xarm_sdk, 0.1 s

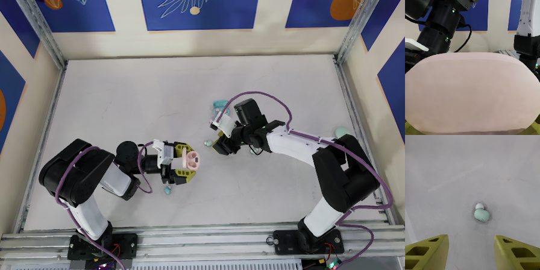R 316 -50 78, 30 61 -73, 88 -47 -3, 38. L 205 33 144, 1 -100 0, -100 -1 0, 58. Camera -179 -1 959, 51 0 -86, -2 -100 -2
right.set_servo_cartesian([316.4, -49.7, 77.8, -177.6, -43.1, 60.2])
right.set_gripper_position(347)
left.set_servo_cartesian([204.6, 33.1, 144.2, -26.9, -89.7, 117.4])
left.set_gripper_position(532)

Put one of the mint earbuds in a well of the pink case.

right.set_servo_cartesian([325.4, -42.1, 77.9, -182.4, -48.9, 48.6])
right.set_gripper_position(339)
left.set_servo_cartesian([194.5, 34.3, 138.3, 105.9, -89.2, -16.8])
left.set_gripper_position(435)
